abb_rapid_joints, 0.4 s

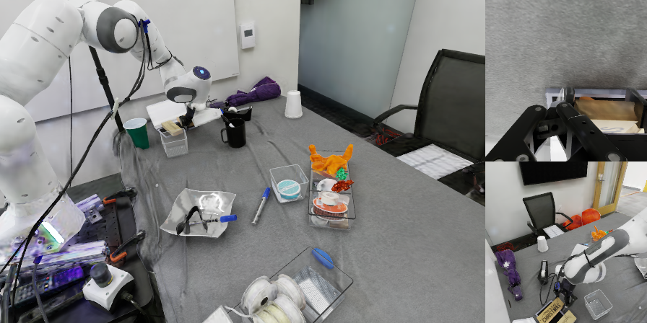R joints 26 53 13 -94 44 152 -107, 530 478 24, -9 51 -86, -99 -17 0, 52. Camera 252 -727 635, 33 75 -57, 89 -44 -7
MoveAbsJ [26.1,52.7,12.5,-94.0,43.6,152.1,-106.6], vmax, fine, tool0;
g_MoveTo 52.4;

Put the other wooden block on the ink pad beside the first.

MoveAbsJ [25.9,52.3,12.7,-94.8,43.5,152.0,-106.6], vmax, fine, tool0;
g_MoveTo 12.7;
